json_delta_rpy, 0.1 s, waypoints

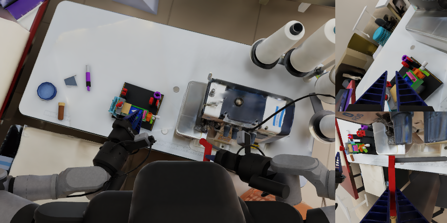R 172 -140 172, 29 58 -76, -26 -72 -64, 12. L 316 94 190, 80 -44 -42, -59 -42 -69, 19. Camera 145 -1 1159, 18 0 -98, 0 -100 0

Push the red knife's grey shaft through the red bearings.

{"right": {"position": {"x": 2.5, "y": 6.0, "z": 5.8}, "rotation": {"roll": -0.7, "pitch": -1.5, "yaw": 0.3}, "grip": 0.00}, "left": {"position": {"x": -2.6, "y": -0.2, "z": -0.8}, "rotation": {"roll": -0.5, "pitch": -1.0, "yaw": 0.0}, "grip": 0.20}}
